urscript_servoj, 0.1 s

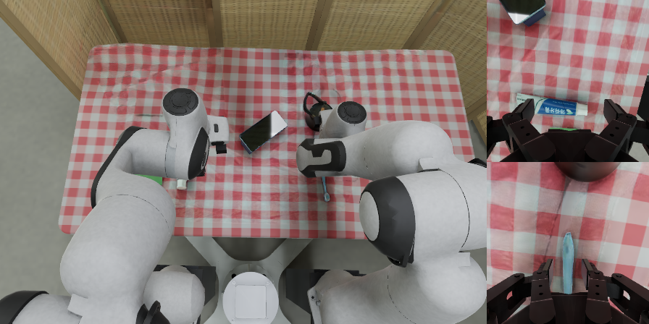R joints 9 13 -4 -150 2 162 -49, 427 -213 37, -2 -1 -100, 13 -99 0, 36. L joints 3 -19 -16 -157 -8 138 33, 373 170 183, 0 0 -100, -99 -11 1, 85. Camera 69 42 1092, 30 1 -95, 3 -100 0
servoj([0.1649, 0.2300, -0.0720, -2.6117, 0.0365, 2.8229, -0.8516]) # right
rq_move(148) # right
servoj([0.0589, -0.3376, -0.2809, -2.7405, -0.1434, 2.4072, 0.5714]) # left
rq_move(0) # left

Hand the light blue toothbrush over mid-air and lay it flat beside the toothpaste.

servoj([0.1541, 0.2897, -0.0621, -2.5939, 0.0514, 2.8807, -0.8632]) # right
